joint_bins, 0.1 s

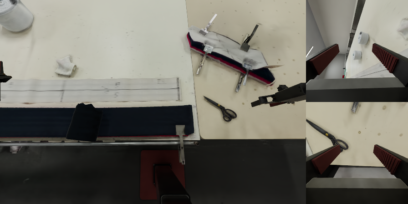R joints -69 61 126 -111 45 143 15, 443 -436 134, 0 2 -100, 1 -100 -2, 86. L joints 92 -16 -37 -116 13 64 -83, 590 752 333, 86 48 -21, -6 -30 -95, 86. Camera 281 125 742, 29 -2 -96, -1 -100 2

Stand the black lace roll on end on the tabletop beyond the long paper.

128 128 128 128 128 128 128 255 136 116 137 127 140 117 124 255
